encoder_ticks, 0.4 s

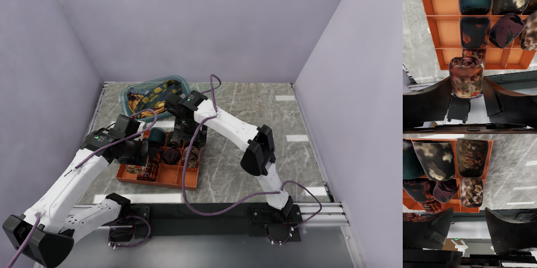R joints 52 127 126 -85 5 57, 248 44 154, 11 1 -99, -9 -100 -2, 74. L joints -23 58 55 -66 -6 -15, 173 244 162, 35 -4 -93, -12 -99 0, 60. Camera -119 10 858, 51 -2 -86, -1 -100 2
2640,3489,3483,1081,2103,2700,74,1787,2709,2678,1294,1980,1883,60

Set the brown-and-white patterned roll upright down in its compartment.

2645,3503,3494,1051,2098,2706,74,1787,2709,2678,1294,1980,1883,40
